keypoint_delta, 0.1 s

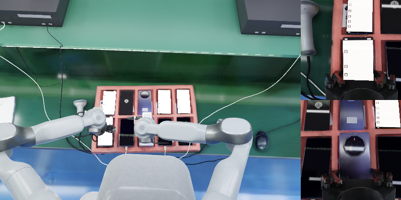R -4 1259 463, -1 96 28, 100 1 3, 78. L -221 1261 473, -1 98 22, 100 0 3, 78. Camera 1314, 1 88 47, 100 -1 0

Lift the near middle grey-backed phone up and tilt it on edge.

R518467504517491504435502503 L509487502461500499543500502
